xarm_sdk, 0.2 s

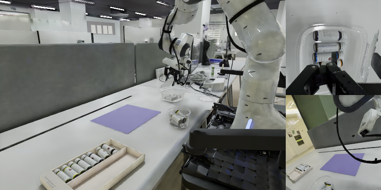R 513 -401 137, 34 -8 -94, 93 -10 35, 56. Camera 20 758 417, 50 -82 -28, -85 -52 0
arm.set_servo_cartesian([513.1, -401.3, 136.6, 159.6, 2.4, 82.8])
arm.set_gripper_position(537)

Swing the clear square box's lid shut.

arm.set_servo_cartesian([491.6, -401.0, 119.9, 156.0, 1.1, 81.2])
arm.set_gripper_position(535)
